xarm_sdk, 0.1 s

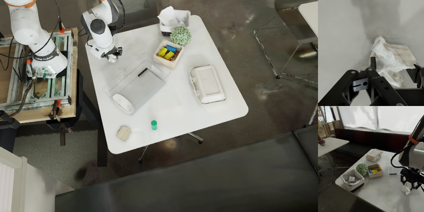R 318 33 40, 2 25 -97, 100 -1 2, 51. Camera 497 -901 1200, 4 45 -89, 99 -12 -2
arm.set_servo_cartesian([318.2, 33.3, 40.5, 179.0, -14.5, 89.7])
arm.set_gripper_position(490)

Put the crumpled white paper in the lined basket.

arm.set_servo_cartesian([348.3, 47.0, 68.1, 176.4, -13.8, 91.7])
arm.set_gripper_position(108)
